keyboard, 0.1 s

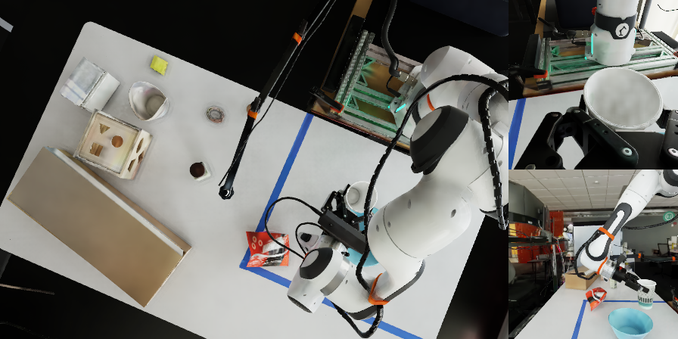R 284 1148 -7, 53 42 74, 81 1 -58, 78. Camera 1318, 0 100 5, 100 0 0

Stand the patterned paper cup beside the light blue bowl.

> x1
